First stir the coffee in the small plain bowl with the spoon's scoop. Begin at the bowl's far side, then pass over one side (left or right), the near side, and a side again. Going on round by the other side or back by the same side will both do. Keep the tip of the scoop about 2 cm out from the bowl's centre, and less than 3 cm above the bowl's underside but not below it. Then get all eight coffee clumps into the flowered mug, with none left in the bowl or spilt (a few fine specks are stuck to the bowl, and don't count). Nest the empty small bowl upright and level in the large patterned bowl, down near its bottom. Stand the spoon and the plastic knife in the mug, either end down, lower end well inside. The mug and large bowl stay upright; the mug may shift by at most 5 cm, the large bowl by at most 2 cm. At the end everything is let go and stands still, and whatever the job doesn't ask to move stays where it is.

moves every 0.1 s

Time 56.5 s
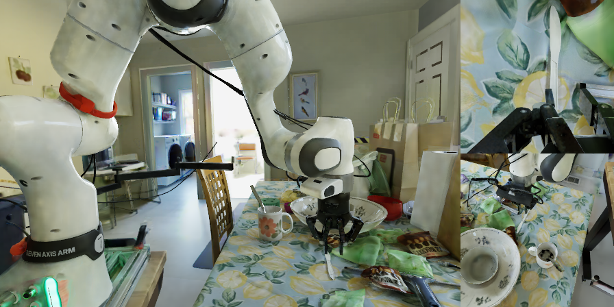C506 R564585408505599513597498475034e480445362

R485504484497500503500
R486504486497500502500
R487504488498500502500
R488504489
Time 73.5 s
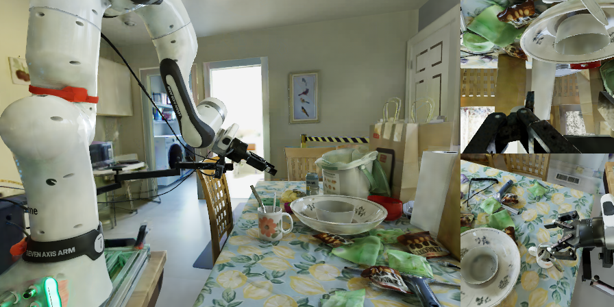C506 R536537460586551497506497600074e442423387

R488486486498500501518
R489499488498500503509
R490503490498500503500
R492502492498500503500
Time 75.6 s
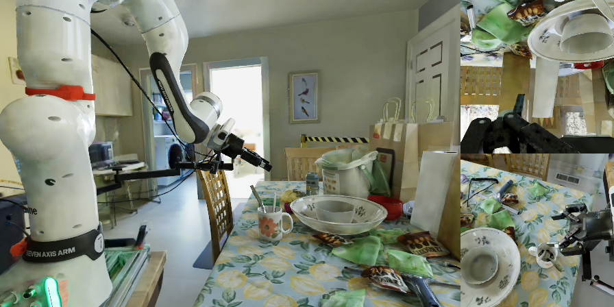C506 R533536457585553496506499600088e437421385

hold
R502499501
R502499501
R501499501
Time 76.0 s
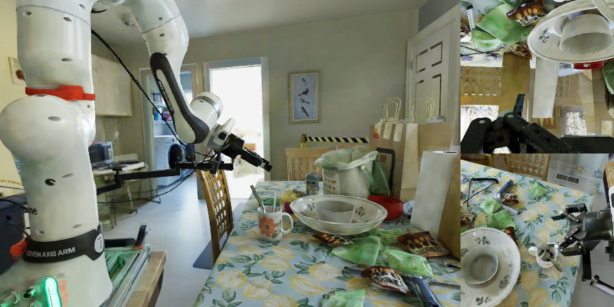C506 R533536457585553496506499600088e437421385

hold
hold
hold
hold
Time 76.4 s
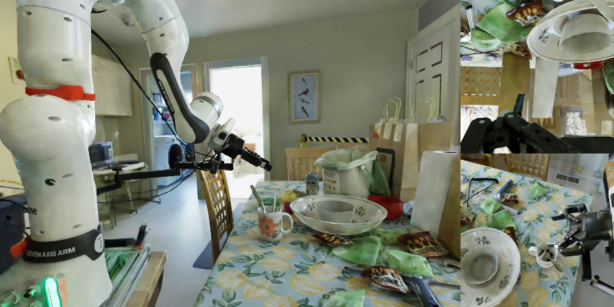C506 R533536457585553496506499600088e437421385

hold
hold
hold
hold
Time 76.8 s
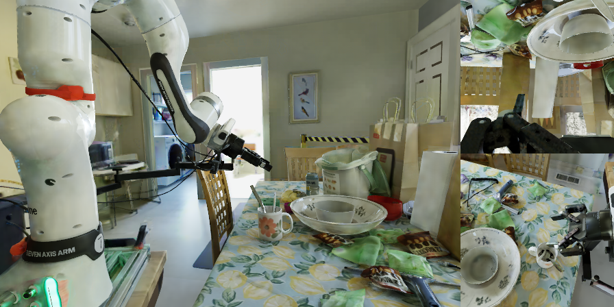C506 R533536457585553496506499600088e437421385

done
